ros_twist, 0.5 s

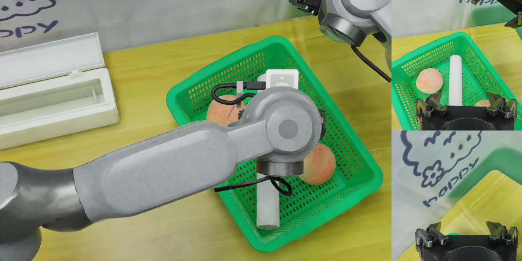R 633 -303 202, 46 -10 -88, -62 -75 -24, 89. L 465 -191 189, 41 -21 -88, -24 -96 12, 88. Camera 121 23 1091, 36 -7 -93, -20 -98 0

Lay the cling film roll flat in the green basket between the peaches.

finished: true
